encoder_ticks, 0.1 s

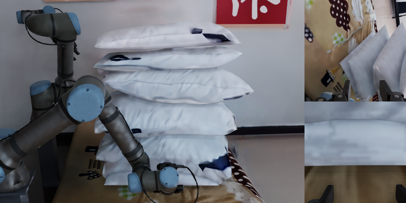R joints -89 -145 -96 -24 134 -83, 652 -251 26, 6 71 -70, 100 -9 0, 88. L joints 23 -70 -109 -136 64 65, 175 541 477, 67 -42 -61, 53 -31 79, 46. Camera 487 -1535 950, 7 93 -35, 100 -8 0
1031,397,955,1771,3569,1105,88,2309,1250,803,496,2781,2792,46

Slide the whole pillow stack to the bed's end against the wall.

1031,397,955,1771,3569,1105,88,2394,1239,878,451,2823,2813,46
